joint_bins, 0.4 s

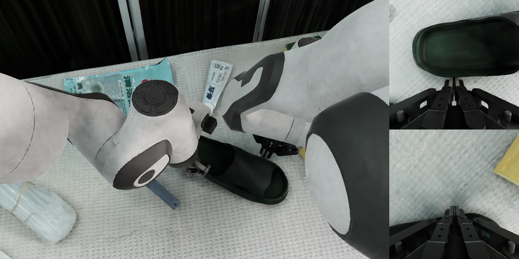R joints 19 21 -18 -139 29 152 -24, 467 -246 32, -6 12 -99, -71 -70 -4, 2. L joints 6 31 -34 -131 35 161 -59, 453 -58 39, 6 -14 -99, -67 -74 7, 1. Camera 100 -11 849, 48 -9 -87, -18 -98 0

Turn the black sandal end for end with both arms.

138 117 120 109 132 135 179 1 132 143 120 149 132 109 178 1
